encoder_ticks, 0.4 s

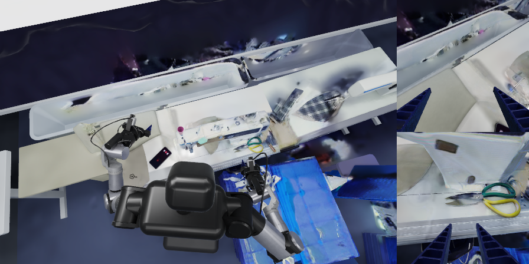R joints 35 -56 5 -122 -18 14 -69, 294 -352 89, 79 16 -59, 26 -96 9, 41. L joints -4 29 24 -127 48 73 101, 446 313 252, 81 -23 -54, -27 -96 1, 103. Camera 38 -43 1338, 33 1 -95, 7 -100 1
2447,1416,2108,661,1844,2211,1262,41,2002,2376,2320,605,2596,2877,3199,103

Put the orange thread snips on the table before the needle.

2139,1046,2379,871,1539,2154,1263,40,2002,2376,2320,605,2596,2877,3199,103
